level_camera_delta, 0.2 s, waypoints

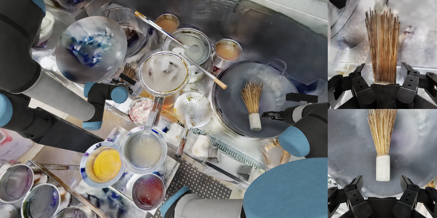R 490 650 218, 4 96 29, 99 0 -14, 69. L -260 842 503, -20 74 65, 81 50 -32, 64. Camera 929, 0 93 37, 100 0 0

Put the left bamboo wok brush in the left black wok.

R500500500500500500499 L500505506500500500501
